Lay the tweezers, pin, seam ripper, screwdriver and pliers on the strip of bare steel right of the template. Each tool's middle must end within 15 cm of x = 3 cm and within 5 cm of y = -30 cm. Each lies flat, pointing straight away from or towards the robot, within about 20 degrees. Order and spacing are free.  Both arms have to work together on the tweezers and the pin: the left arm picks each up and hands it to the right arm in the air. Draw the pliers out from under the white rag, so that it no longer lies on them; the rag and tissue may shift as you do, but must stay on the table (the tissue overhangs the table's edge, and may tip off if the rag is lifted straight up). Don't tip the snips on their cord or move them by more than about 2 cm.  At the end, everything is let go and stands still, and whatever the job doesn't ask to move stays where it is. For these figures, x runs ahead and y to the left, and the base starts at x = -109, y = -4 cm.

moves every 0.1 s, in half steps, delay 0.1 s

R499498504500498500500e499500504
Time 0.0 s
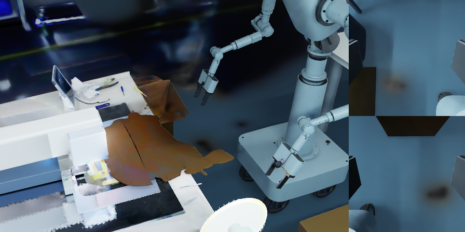C536 R543878818466593485463501593088e645780867 L622873635457589484462498592088e736776673 E500546

R492488516503494499500e492498514
R487476534506486500500e487496534
R482462547508476501500e482490551
R482450557509470499500e477486564
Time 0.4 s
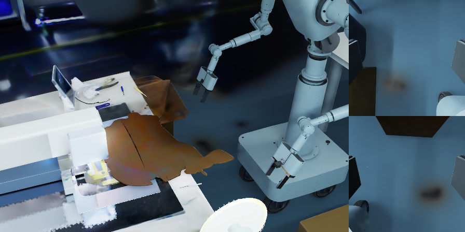C536 R542874823467593485455499589088e644779873 L622873635457589484462498592088e736776673 E500546

R482440564511464500500e474480573
R488430564513456501500e471472581
R495420562513450501500e468464588
R503414559513444499500e466456592
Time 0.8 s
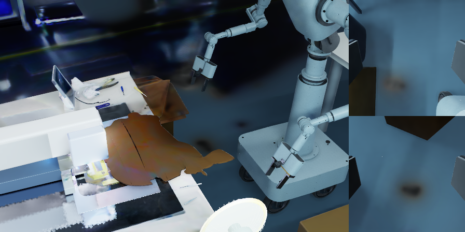C536 R540860836473595483429493570088e638773889 L622873635457589484462498592088e736776673 E500546

R515412555512440496500e463450589
R523410550512438496500e466444588
R534412545512438496500e468440582
R542414542510438495500e470436576
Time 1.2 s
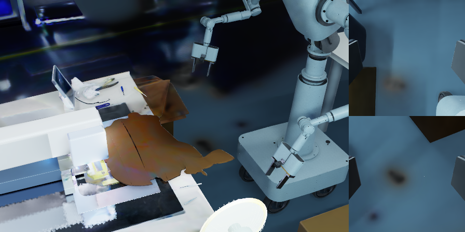C536 R546841846485597481404491528088e631762908 L622873635457589484462498592088e736776673 E500546

R547422540511440494500e472436566
R547430538509446493500e474440556
R543438532507452494500e477446547
R538450528507460494500e482454536
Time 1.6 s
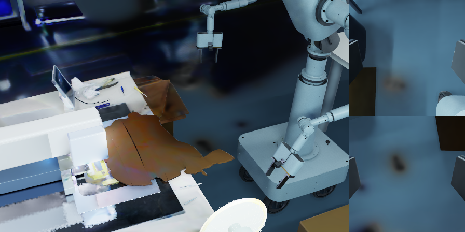C536 R558826854499599483402496482088e626749922 L622873635457589484462498592088e736776673 E500546

R528464522506472496500e484468524
R513478511503486497500e491482512
R502492505e495496502
R495498502
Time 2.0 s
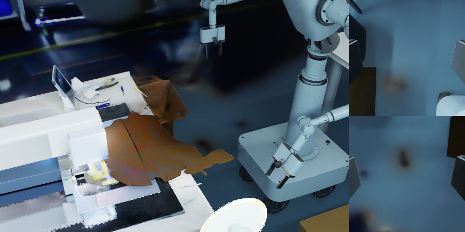C536 R565819857506599487407501464088e624742927 L622873635457589484462498592088e736776673 E500546

R494498500
R494498500
R496498500
hold
L488496504e491504495
L453486516506502500500e469512479
L411472530513506501500e441522460
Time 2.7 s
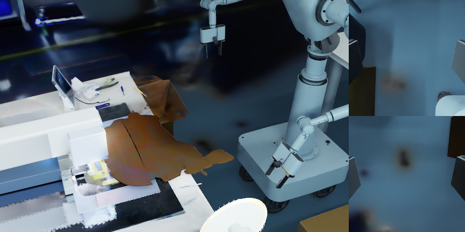C536 R565819857506599487407501464088e623742927 L620873637457589485462497592088e733777671 E500546

L375452539514510501500e414526440
L356432549514514501500e391522427
L354416555512518496500e372514415
L365402554510522491500e359500406
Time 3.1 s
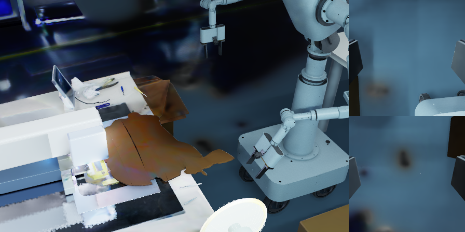C536 R564819857506599487407501464088e623742927 L595862647458591499470487594088e714781659 E500546

L383390546506524490500e353484404
L407386530499524487500e357468405
L432388514491524484500e363452410
L456394498488522482500e375442419
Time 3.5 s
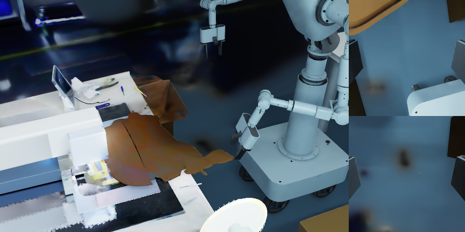C536 R564819857506599487407501464088e623742927 L574840657470595509485486598088e685777639 E500546

L474406485485520483500e394438431
L485420477484514485500e416442446
L490438477487510489500e438452461
L496462483492506493500e464470477
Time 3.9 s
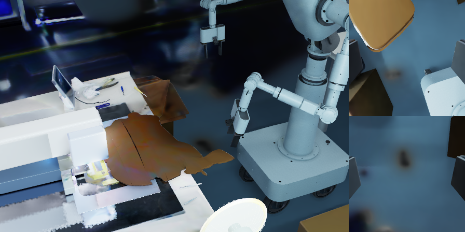C536 R564819857506599487407501464088e623742927 L570822654483599502497497600088e664765626 E500546

L497486492e487488490
L496496499
hold
hold
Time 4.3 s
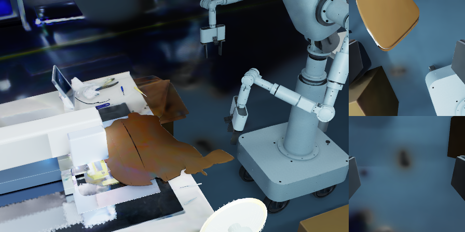C536 R564819857506599487407501464088e623742927 L570818653486599500498500600088e660762623 E500546

hold
B505499501
B510498503
B515497505
B518496506
B519496507
B519496507
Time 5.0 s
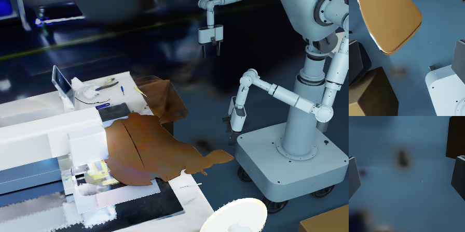C536 R561819856506599487407501463088e619742926 L567818651486599500498500600088e658762622 E500546

B519496507
B519496507
B519496507
B518496507
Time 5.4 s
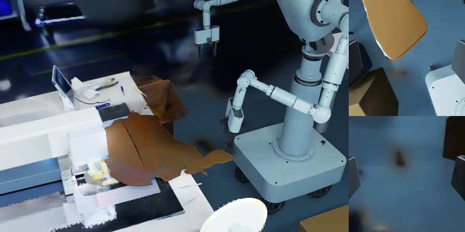C536 R555819853506599487407501462088e612742924 L564818649486599499496500600088e655762621 E500546

B518496508
B518496508
B519496507
B519495507
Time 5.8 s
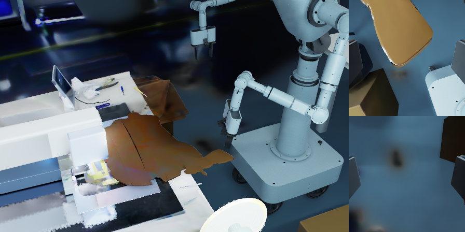C536 R548819850506599487408501461088e605742922 L561818646486599499495500600088e652762619 E500546

B519495507
B519495507
B519496508
B519496508
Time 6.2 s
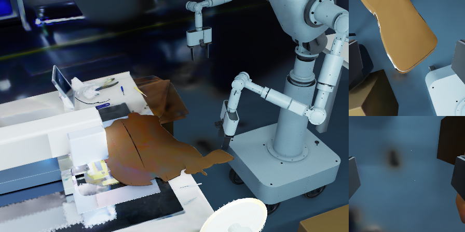C536 R543819848506599487408501460088e599742920 L558818644486599499493500600088e650762618 E500546

B519496508
B519496507
B518496507
B518496507
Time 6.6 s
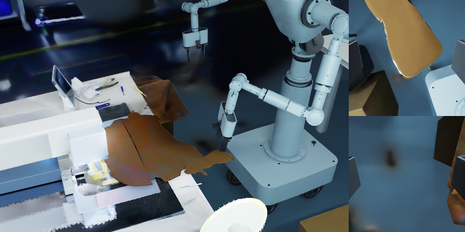C536 R537819845507599487409501458088e592742918 L555818641486599499492500600088e647762617 E500546

B518496507
B519496507
B519496507
B519496508
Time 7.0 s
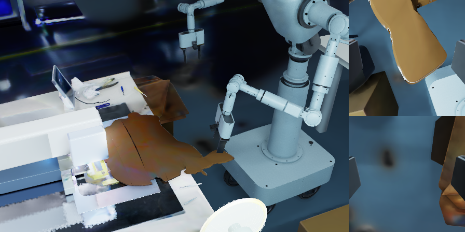C536 R532819842507599488410501457088e585742916 L552818638486599499491500600088e644762615 E500546

B519495508
B519495508
B519495507
B519496507
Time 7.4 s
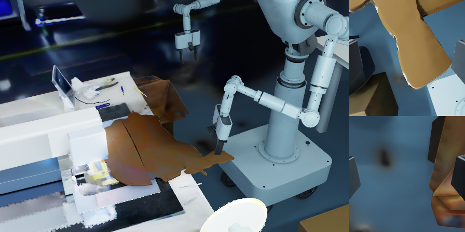C536 R526819839507599488410501456088e578742914 L549818635486599498489500599088e642762614 E500546

B518496507
B518496507
B518496508
B519496508
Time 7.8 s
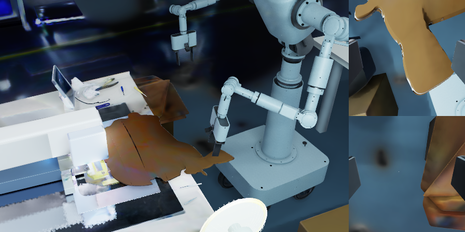C536 R520819836507599488411501455088e571742911 L546818633486599498488500599088e639762612 E500546

B519496507
B519496507
B519496507
B518496507
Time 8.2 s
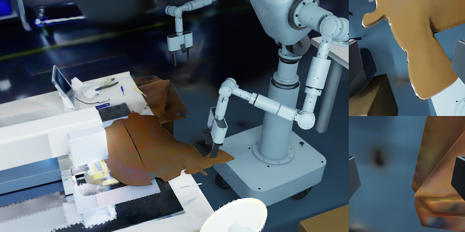C536 R514819832507599488411501454088e565742909 L543818630486599498487500599088e636762611 E500546

B518495507
B518495508
B519495508
B519496507
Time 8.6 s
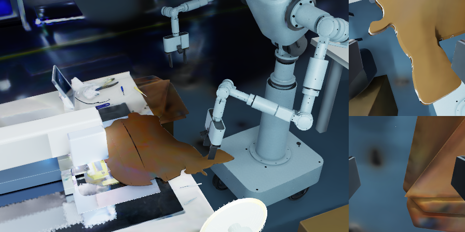C536 R509819829508599488412501452088e558742906 L540818627486599498485500599088e634762609 E500546

B519496507
B519496507
B519496508
B518496508
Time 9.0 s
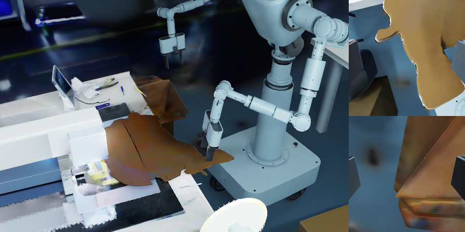C536 R503819826508599488413501451088e551742903 L537818624486599498484500599088e631762607 E500546

B518496508
B518496507
B519495507
B519495507
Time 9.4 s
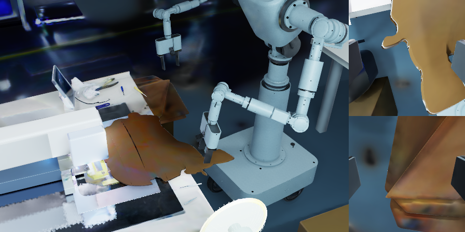C536 R498819822508599488413501450088e545742900 L535818621486599497482500598088e629762606 E500546

B519495507
B519496508
B519496508
B518496507
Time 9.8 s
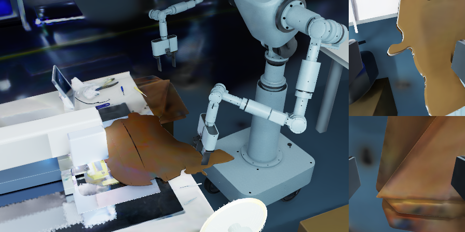C536 R492819819508599488414501449088e538742898 L532818618486599497481500598088e626762604 E500546

B518496507
B518496507
B519496507
B519496507
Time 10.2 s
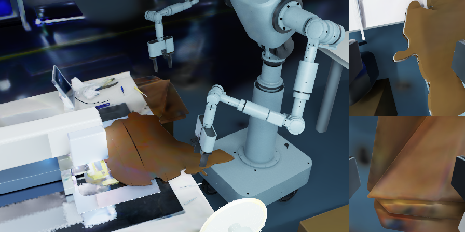C536 R487819815508599488415501448088e532742895 L529818615486599497480500598088e624762602 E500546

B519496508
B519496508
B519496507
B519496507
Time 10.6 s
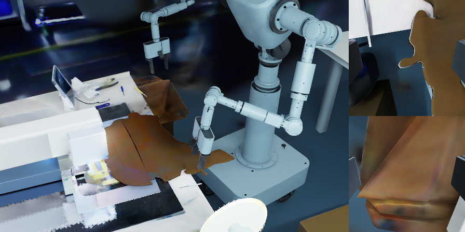C536 R481819811508599488416501446088e525742892 L527818612486599497478500598088e621762601 E500546

B519496507
B518496507
B518496508
B518496508
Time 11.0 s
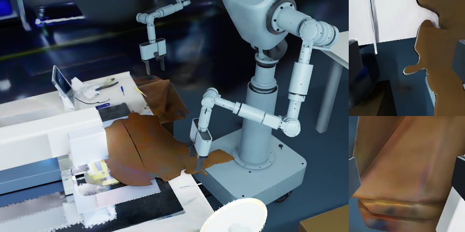C536 R476819808508599489416501445088e519742889 L524818609486599497477500597088e619762599 E500546

B519496507
B519497507
B519497507
B519497507
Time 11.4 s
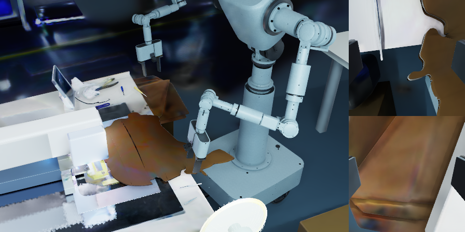C536 R471819804509599489417501444088e512742885 L522818606486599496476500597088e617762597 E500546

B519497508
B519497508
B519497508
B519497507
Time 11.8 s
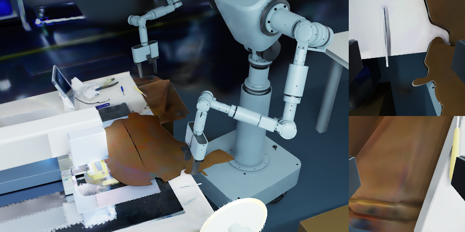C536 R465819800509599489418501443088e506742882 L519818602486599496474500597088e614762595 E500546

B519497507
B519497507
B519497507
B519497507
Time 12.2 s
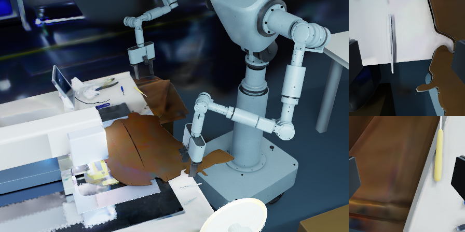C536 R460819796509599489419501442088e500742879 L517818599486599496473500596088e612762593 E500546

B519497507
B519497507
B514498506
B509499504
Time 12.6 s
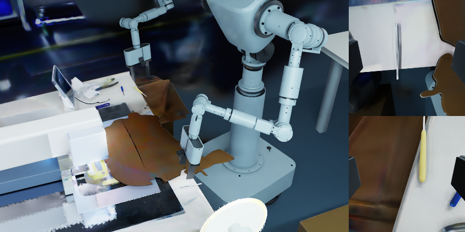C536 R455819792509599489419501441088e494742875 L514818596486599496472500596088e609762592 E500546

hold
hold
hold
hold
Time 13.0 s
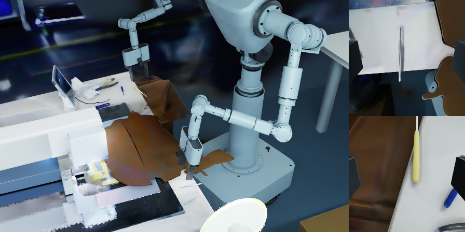C536 R454819791509599489420501440088e492742874 L514818595486599496471500596088e609762591 E498547

hold
E425535
E425535
E473512
hold
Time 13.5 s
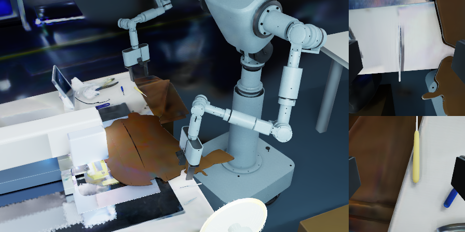C536 R454819791509599489420501440088e492742874 L514818595486599496471500596088e609762591 E486553

hold
hold
R496512498501500503460 L500514500501502498460
R493522495505500504460 L501524498502502496460
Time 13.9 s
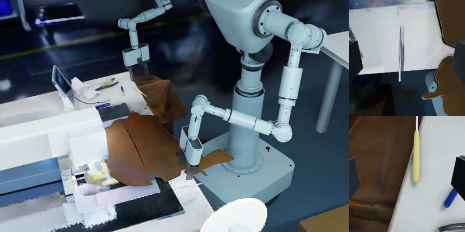C536 R453819791509599489420501440079e492743874 L514819595487599496471500596079e609762591 E485553

R496524494505500502462 L503528497501502494460
R494524493505500504480 L501528498501502494475
R494526493505500504493 L499526497502502495490
R498516495 L501516498
